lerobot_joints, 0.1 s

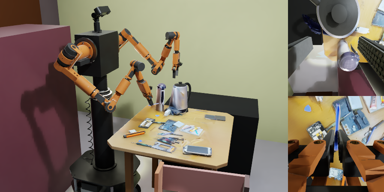R joints 139 -98 -122 -98 31 116 0, 379 16 186, 25 33 -91, 80 -60 0, 6. L joints -133 -81 110 -113 -39 146 -43, 458 385 283, 0 -2 -100, 0 -100 2, 73. Camera 938 -1679 890, -32 88 -34, 94 34 0
{"right_j1.pos": 138.9, "right_j2.pos": -98.4, "right_j3.pos": -122.5, "right_j4.pos": -97.8, "right_j5.pos": 30.9, "right_j6.pos": 115.7, "right_j7.pos": -0.3, "right_grip.pos": 8, "left_j1.pos": -132.8, "left_j2.pos": -80.8, "left_j3.pos": 109.6, "left_j4.pos": -112.6, "left_j5.pos": -39.4, "left_j6.pos": 145.5, "left_j7.pos": -42.9, "left_grip.pos": 100}

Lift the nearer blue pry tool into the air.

{"right_j1.pos": 140.8, "right_j2.pos": -104.6, "right_j3.pos": -122.7, "right_j4.pos": -100.2, "right_j5.pos": 25.2, "right_j6.pos": 122.5, "right_j7.pos": 8.3, "right_grip.pos": 0, "left_j1.pos": -132.8, "left_j2.pos": -80.8, "left_j3.pos": 109.6, "left_j4.pos": -112.6, "left_j5.pos": -39.4, "left_j6.pos": 145.5, "left_j7.pos": -42.9, "left_grip.pos": 100}
